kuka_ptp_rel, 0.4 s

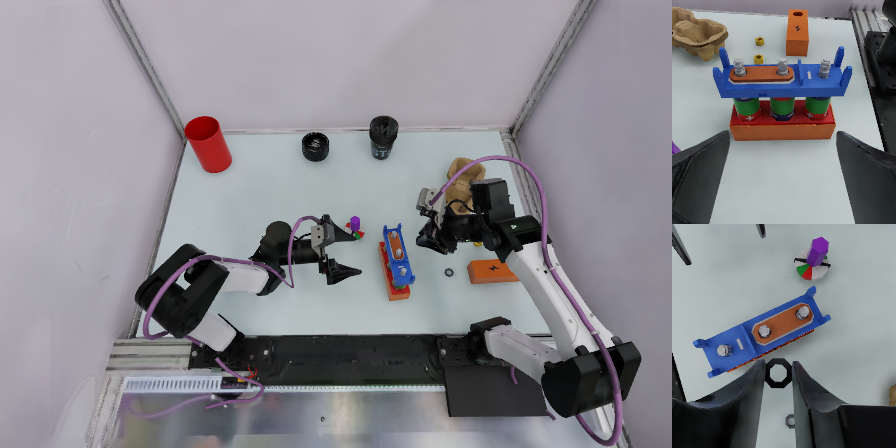R joints 13 59 54 -45 -41 -44, 222 -157 213, 32 75 -58, 94 -33 8, 23. L joints -37 87 22 61 47 3, 210 0 153, 11 -99 -4, -99 -11 1, 87. Camera -183 30 969, 51 1 -86, 0 -100 -2

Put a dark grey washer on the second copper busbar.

R: PTP_REL {A1 8.94, A2 6.44, A3 -3.95, A4 14.18, A5 12.05, A6 14.98}
R: GRIP(10.3)
L: GRIP(87.6)
